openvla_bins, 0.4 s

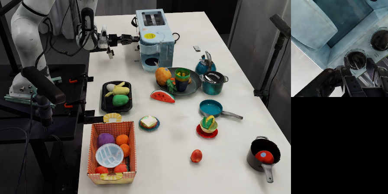R -53 -343 1689, 99 -6 8, -7 11 99, 35. Camera 962, 0 -77 -64

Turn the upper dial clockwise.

102 125 122 128 129 127 227
